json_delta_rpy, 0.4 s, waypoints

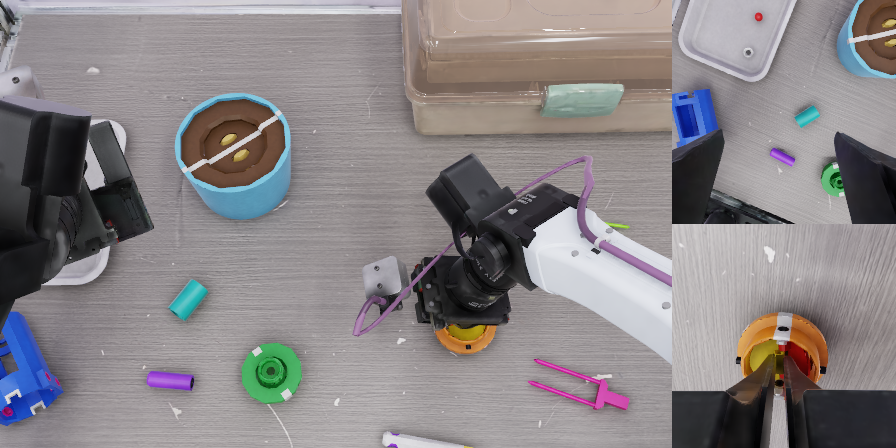R 260 -104 39, -8 33 -94, 99 12 -4, 8. L 281 284 257, 63 28 -73, 40 -92 -1, 90. Camera 0 8 856, 42 4 -90, 2 -100 -4

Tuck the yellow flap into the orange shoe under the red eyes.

{"right": {"position": {"x": -1.7, "y": -3.9, "z": -1.4}, "rotation": {"roll": -4.1, "pitch": 11.1, "yaw": -2.5}, "grip": 0.02}, "left": {"position": {"x": 0.2, "y": 0.0, "z": 0.2}, "rotation": {"roll": 0.0, "pitch": -0.1, "yaw": 0.0}}}
